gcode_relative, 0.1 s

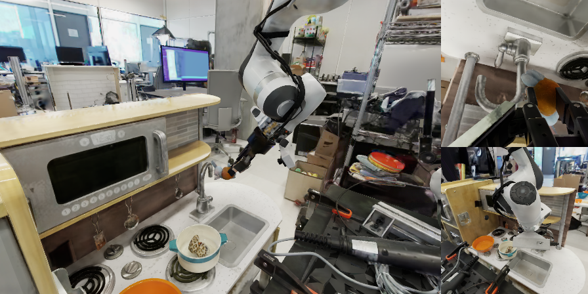R 603 -92 287, 54 21 -82, -42 91 -5, 26. Camera 241 404 604, 60 -71 -37, -76 -65 4

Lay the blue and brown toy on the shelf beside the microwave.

G91 G1 X13.6 Y2.6 Z16.1 A1.0 B-2.5 C-2.1 S0.1
